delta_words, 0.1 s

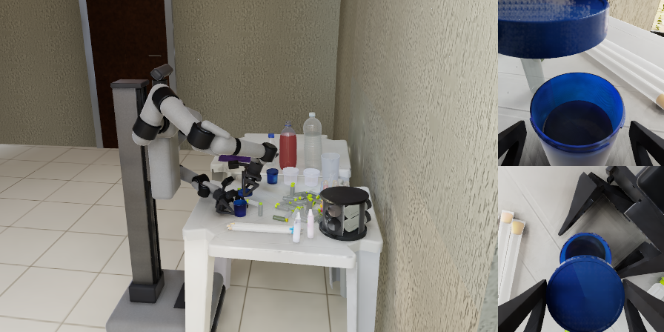R -17 721 1678, -38 92 -2, -9 -1 100, 59. L -41 806 1683, 72 25 -65, -67 1 -74, 82. Camera 832, 0 34 94, 100 0 0

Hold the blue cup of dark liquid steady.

R down 1 near 3 tipnear 1 ccw 1 close 6 L open 1
